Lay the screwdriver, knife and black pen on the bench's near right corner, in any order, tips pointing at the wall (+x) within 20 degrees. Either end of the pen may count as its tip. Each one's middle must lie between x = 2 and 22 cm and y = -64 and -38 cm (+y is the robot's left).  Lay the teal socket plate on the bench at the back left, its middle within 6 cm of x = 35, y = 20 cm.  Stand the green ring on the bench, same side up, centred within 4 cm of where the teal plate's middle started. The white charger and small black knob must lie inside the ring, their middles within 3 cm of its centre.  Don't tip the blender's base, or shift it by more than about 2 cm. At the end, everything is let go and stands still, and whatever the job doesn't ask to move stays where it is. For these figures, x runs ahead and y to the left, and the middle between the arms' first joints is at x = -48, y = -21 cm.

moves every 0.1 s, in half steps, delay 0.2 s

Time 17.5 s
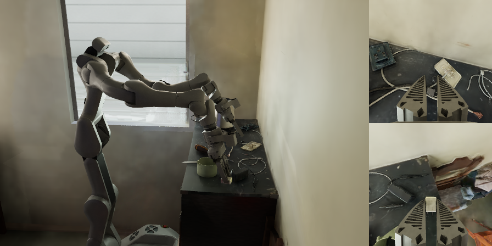C521 R546700583532594486460500409034e443613599 L586701716553584495515485402036e463636755

L492500479496474502500
L492500483496478500500
L497500490496488500500
L497502492
hold
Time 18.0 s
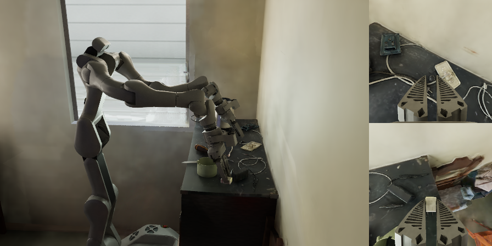C521 R546700583532594486460500409034e443613599 L585701713553585503535482408030e461637746

hold
hold
L504506498
L507514495
L514520496
L516524500
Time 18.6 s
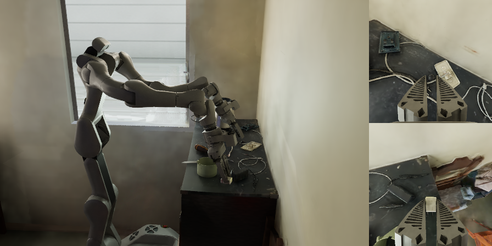C521 R546700583532594486460500409034e443613599 L586703713552585503536481408030e462635746

L516520502
L514514502
L510506503
L506502503
L504502502502500500494
